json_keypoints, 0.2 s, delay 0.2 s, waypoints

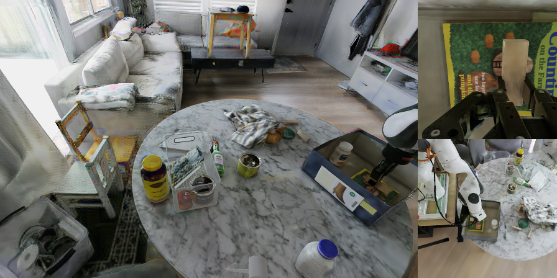R 347 -306 52, -3 1 -100, 16 99 0, 25. Camera 369 472 601, 59 -50 -63, -62 -78 5
{"arm": {"points": [350.0, -307.3, 172.3, 343.3, -328.2, 52.3, 350.6, -284.2, 52.5]}}

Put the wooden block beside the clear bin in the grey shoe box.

{"arm": {"points": [352.2, -315.4, 156.6, 350.2, -325.0, 36.6, 353.6, -305.1, 36.6]}}
